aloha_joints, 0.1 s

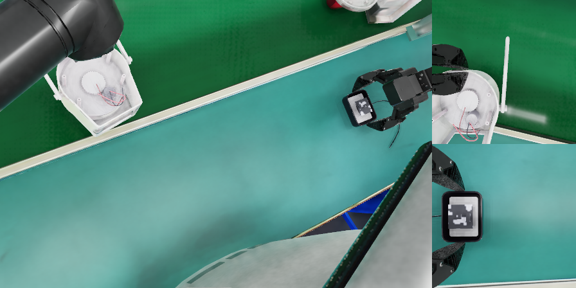R joints 32 -51 -26 -78 29 -28 72, 187 -576 51, -1 14 -99, 100 -2 -1, 83. L joints -70 14 -85 -77 22 72 -44, 491 28 120, 4 -12 -99, -97 -22 -1, 4. Camera 203 130 849, 4 -37 -93, -39 -86 32
[-1.225, 0.251, -1.480, -1.349, 0.390, 1.263, -0.768, 0.04, 0.551, -0.887, -0.453, -1.361, 0.511, -0.484, 1.257, 0.90]

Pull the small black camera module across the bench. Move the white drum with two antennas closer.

[-1.091, 0.273, -1.272, -1.515, 0.503, 1.527, -0.520, 0.00, 0.577, -0.768, -0.491, -1.577, 0.535, -0.223, 1.327, 0.76]
